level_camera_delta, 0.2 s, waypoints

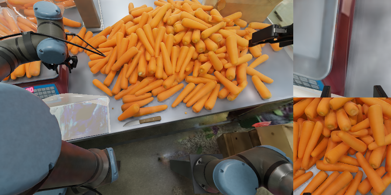R 357 319 314, 1 88 48, 100 -1 -1, 87. L -411 592 398, -32 95 -8, 89 32 32, 51. Camera 747, 1 92 40, 100 -1 0

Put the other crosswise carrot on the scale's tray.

R500500500500500500501 L505504500501498499499
